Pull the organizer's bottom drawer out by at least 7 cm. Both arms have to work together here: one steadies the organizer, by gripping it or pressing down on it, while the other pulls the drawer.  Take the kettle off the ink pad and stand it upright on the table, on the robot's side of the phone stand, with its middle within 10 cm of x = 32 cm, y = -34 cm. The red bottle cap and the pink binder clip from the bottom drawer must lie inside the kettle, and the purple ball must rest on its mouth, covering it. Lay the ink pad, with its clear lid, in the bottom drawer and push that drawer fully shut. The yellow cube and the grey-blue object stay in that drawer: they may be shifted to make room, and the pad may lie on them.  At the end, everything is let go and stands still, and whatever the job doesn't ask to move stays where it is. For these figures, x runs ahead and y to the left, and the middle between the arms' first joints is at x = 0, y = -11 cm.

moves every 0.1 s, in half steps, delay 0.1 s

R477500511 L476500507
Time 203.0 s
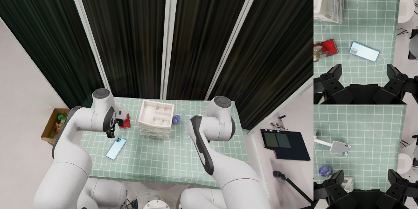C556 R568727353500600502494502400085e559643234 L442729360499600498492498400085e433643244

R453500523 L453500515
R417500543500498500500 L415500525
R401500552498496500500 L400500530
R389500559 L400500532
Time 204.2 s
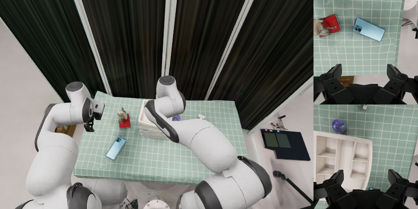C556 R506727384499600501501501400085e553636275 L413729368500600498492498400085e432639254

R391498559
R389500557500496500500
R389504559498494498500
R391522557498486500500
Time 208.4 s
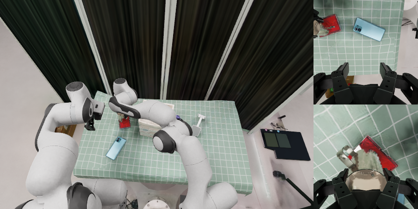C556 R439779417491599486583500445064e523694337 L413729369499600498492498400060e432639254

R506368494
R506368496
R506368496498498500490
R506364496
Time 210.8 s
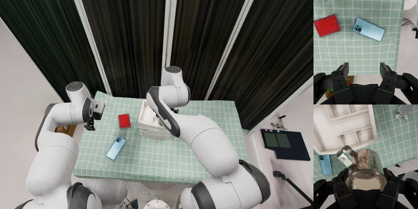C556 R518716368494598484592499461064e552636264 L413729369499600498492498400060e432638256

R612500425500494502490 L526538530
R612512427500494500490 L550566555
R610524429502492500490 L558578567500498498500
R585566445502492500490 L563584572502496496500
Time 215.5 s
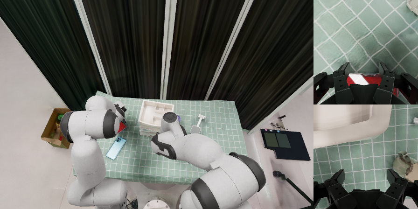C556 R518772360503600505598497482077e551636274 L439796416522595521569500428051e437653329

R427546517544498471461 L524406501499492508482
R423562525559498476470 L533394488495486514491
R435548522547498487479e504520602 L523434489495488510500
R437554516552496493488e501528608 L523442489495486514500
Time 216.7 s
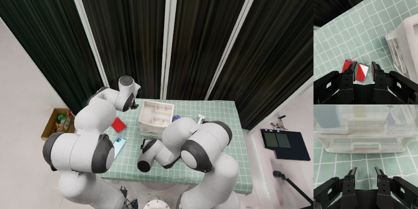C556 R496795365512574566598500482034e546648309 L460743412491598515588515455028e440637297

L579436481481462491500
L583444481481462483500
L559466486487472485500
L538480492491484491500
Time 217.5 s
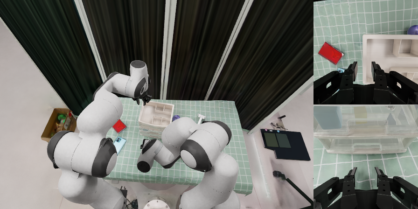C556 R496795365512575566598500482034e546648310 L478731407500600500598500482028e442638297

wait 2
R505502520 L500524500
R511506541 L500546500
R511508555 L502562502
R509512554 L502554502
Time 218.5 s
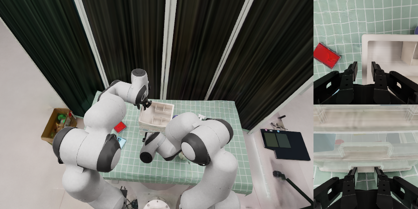C556 R499795379512574566598500482034e548651315 L478746407499600500598501483028e444639301

R501504512 L502496500
R500502506
hold
hold
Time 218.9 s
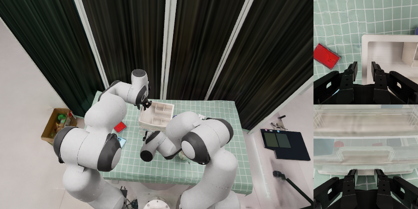C556 R500796380512575565598500482034e549652316 L478746407500600500598500482028e444639301

hold
R500502504502500500540 L500500500500502500472
R500502504502500500540 L500500500500502500472
R498502504500500500540 L500500500500500500476
R498502502500500500540 L500500500500500500485
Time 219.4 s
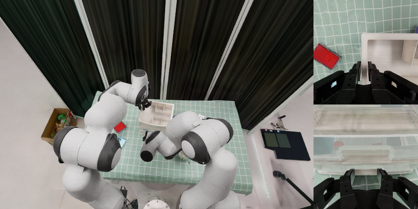C556 R500796380512574566598500482053e549652316 L478746407500600500598500482005e444639301

R496502500500500500532 L504500498500500500495
R496500498500500500531 L504500498500500500495
R493498490500500500531 L504500500500500500495
R493498480500500500531 L504498500
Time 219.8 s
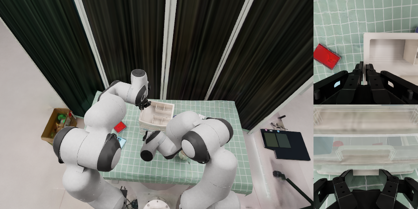C556 R500797380513574566598500481054e549652317 L478746407500600500598500482005e444639301

R490498465498500500531 L504496500
R489498457494498502531 L504496498
R486496443490498503531 L502496500
R484496435486498503531
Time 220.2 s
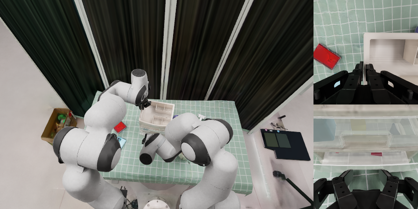C556 R499796372511577563598501482054e548650313 L478745407500600500598500482005e444639301

R483496427486500501531
R484496429486500503531
R484496431486498503531
R484496431486498503531
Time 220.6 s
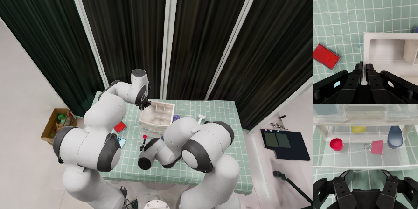C556 R496796357510583554598501481054e547647308 L478745407500600500598500482005e444639301

R487496445488498501531
R489496457492500500531
R495496480496500500531
R498498494500498500531
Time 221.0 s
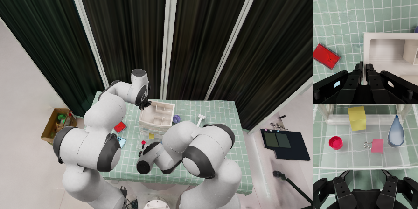C556 R494796348509587549598500481054e546645304 L478745407500600500598500482005e444639301

R498498502500498500531
R498498502500498500531
R498498502500500500531
R498498500500500500531
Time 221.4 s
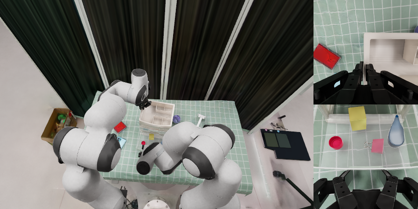C556 R494796348509587549598500482054e546645303 L478745407500600500598500482005e444639301

R498498500500500500495 L500500500500500500525
R498498498500500500495 L500500500500500500525
R498498498500500500495 L500500500500500500523
R502502496 L500502500500500500514
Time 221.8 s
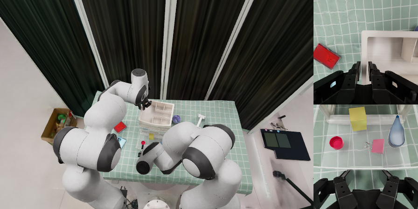C556 R493795348509587549598501482054e546644303 L478745407500600500598500482025e444639301

R504502496 L498502500500500500505
R504502496
R506502498
R504502498
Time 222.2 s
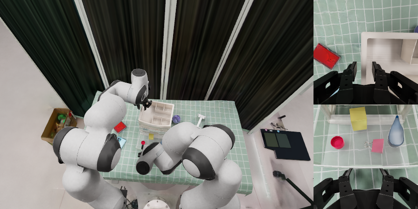C556 R493795348509587549598500482049e546644303 L478745407500600500598500482030e444639301

hold
hold
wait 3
R497484482500500500468 L500478500
R496470466500500500468 L500456500
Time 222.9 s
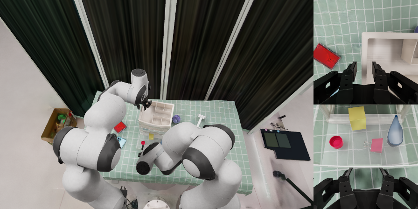C556 R493795347509587549598500481047e546644300 L478745407500600500598500482030e444639301

R494432470494506506472 L498428498
R493408486489514513481 L494418498
R489418513478530525489 L470458504
R489448515468542534500 L446500507
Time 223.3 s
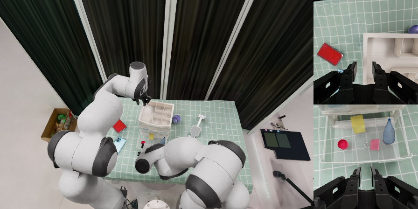C556 R492782344506589544596506473018e546638282 L477731408500600500598500482030e442638297

R485466521460548541500 L446530507
R482454533459552547500 L468522506
R478450533457560551500e525496486 L496506502
R476452534453568557500e524496499
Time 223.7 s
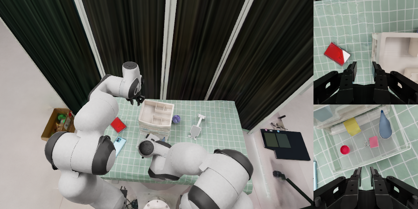C556 R490775347497597525583517446017e548636275 L468735409500600500598500482030e440638297

R474464540450576561500e515500519
R469474542450582563500e506502534
R463494542452586563500e493508553
R461512547456588559500e480512567
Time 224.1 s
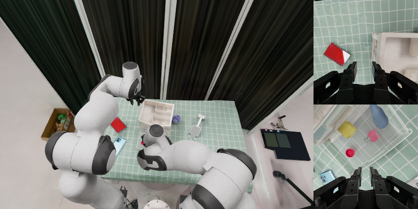C556 R487772353478597508551519416017e549637278 L468735409500600500598500482030e441638297

R463536550463588552500e465520582
R465554552469586544500e456528593
R471560548476574532500e455532587
R476556540481560523500e463532578
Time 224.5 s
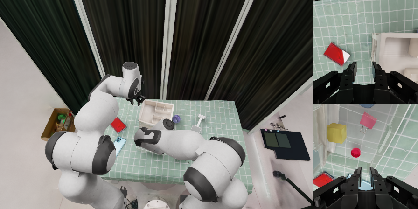C556 R482780361456589507496505400017e545640289 L468735409500600500598500482030e441638297

R484534525491534513500
R489512513496518506500
R494502506500508504500
R496504502
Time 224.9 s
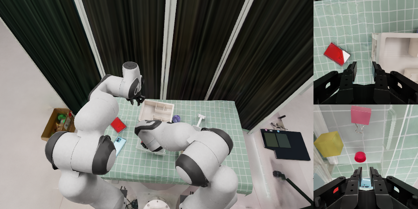C556 R480784364451587511478499402017e541643298 L468735409500600500598500482030e441638297

hold
hold
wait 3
R498516502
R496532502
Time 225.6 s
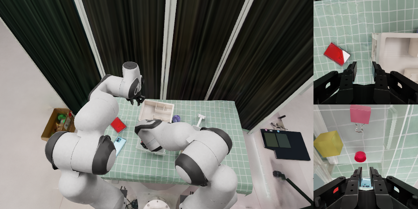C556 R480785364451587511478500402017e540644300 L468735409500600500598500482030e441638297

R496540502
R498532504
R498518504
R500512502
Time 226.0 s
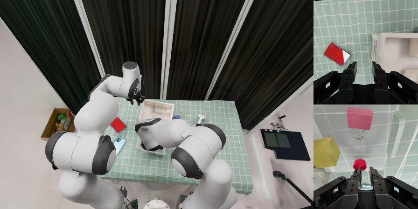C556 R479792365451587511478500402017e538647305 L468735409500600500598500482030e441638297

R500508500
hold
hold
hold
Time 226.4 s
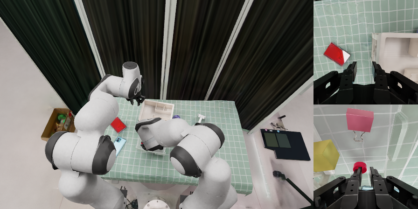C556 R479793365451587511478500402017e537648306 L468735409500600500598500482030e441638297

R500498500500500500483
R500500500500500500483
R500500500500500500487
hold
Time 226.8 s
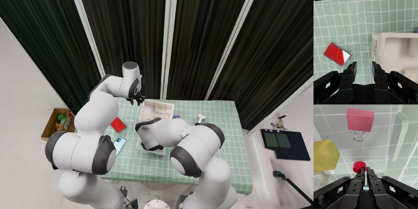C556 R479793365451587511478500402003e537648306 L468735409500600500598500482030e441638297

hold
hold
R500476500
R500454500
R531442490497500488497
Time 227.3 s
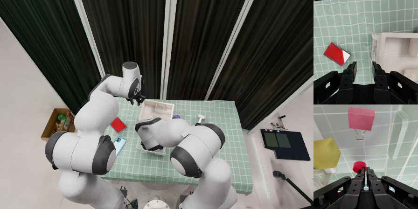C556 R479789366451586511478500402003e539646302 L468735409500600500598500482030e441638297

R563454478493502478497
R590474470490504469497
R565488480493504478497
R579492477490504473497
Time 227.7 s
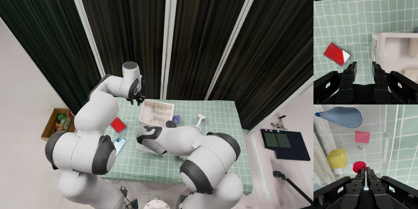C556 R494782361467594508476500403003e546640290 L468735409500600500598500482030e441638297

R601488474490504469497
R636480465490506461497e558478432
R646476459492506464497e559480420
R642480463492506470497
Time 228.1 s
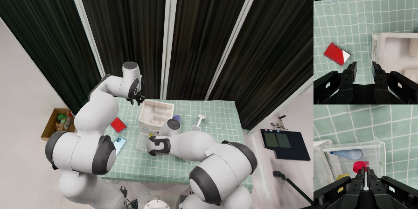C556 R515779356487599503472500404003e554637280 L468735409500600500598500482030e441638297

R630482468495504480497
R618482471497502488497
R606484471498500492497
R599486474498500492497
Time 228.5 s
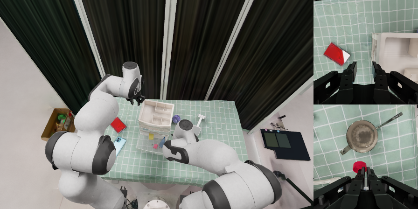C556 R541776350498600501470500405003e561635267 L468735409500600500598500482030e441638297

R567490484
R545494487
R517498491
R508500496
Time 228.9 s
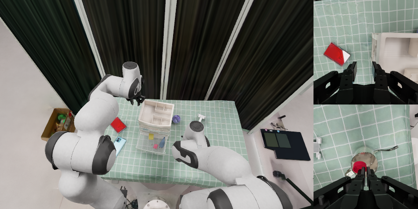C556 R551774347499600500470500405003e563636260 L468735409500600500598500482030e441638297

hold
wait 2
R502516502
R502532504
R502546504
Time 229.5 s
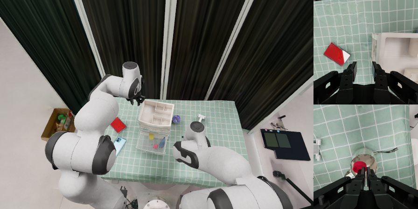C556 R551777347500600500470500405003e562636263 L468735409500600500598500482030e441638297

R500544504
R500536502
R500530500
R500516500
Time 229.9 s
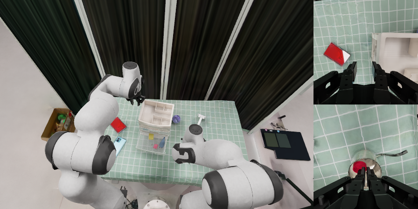C556 R551785347500600500470500405003e561635273 L468735409500600500598500482030e441638297

R500504500
hold
hold
hold
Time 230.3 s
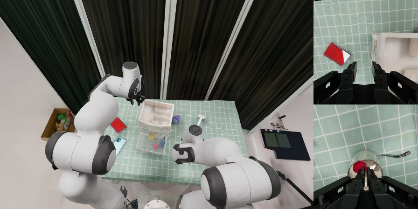C556 R551786348500600500470500405003e561635275 L468735409500600500598500482030e441638297

hold
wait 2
R500500500500500500514
R500500500500500500506
R500498500500500500505
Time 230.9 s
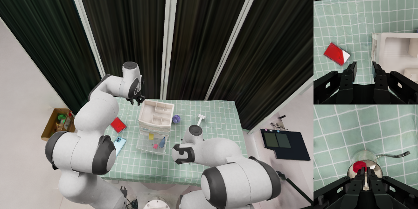C556 R551786347500600500470500405013e561635274 L468735409500600500598500482030e441638297

hold
R500474500
R500450500
R482428495
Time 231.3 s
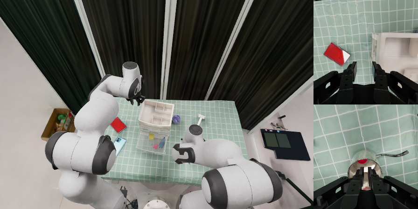C556 R551781348499600500470500405010e562636269 L468735409500600500598500482030e441638297

R463428486
R418472499498496498500
R387508519498492498500
R374540540498492498500
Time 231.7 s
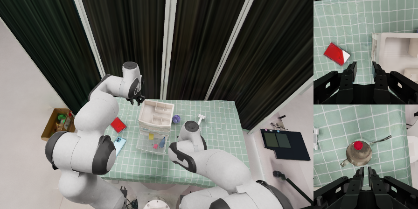C556 R536773347500600500474500403010e561636261 L468735409500600500598500482030e441638297

R381542548500494500500
R389536547500494500500
R384538543500494500500
R392536543500494500500
